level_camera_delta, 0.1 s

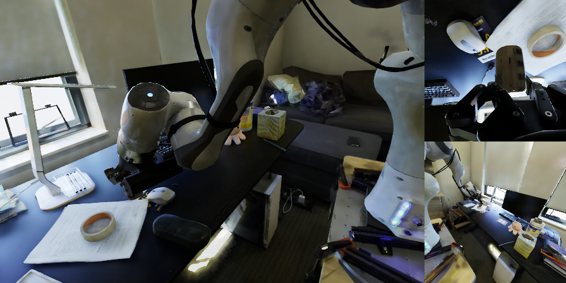R -265 363 523, -43 80 41, -72 -4 -69, 44. Camera 499, -2 44 90, 100 5 0

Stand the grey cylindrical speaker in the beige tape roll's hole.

R419512457517478515460
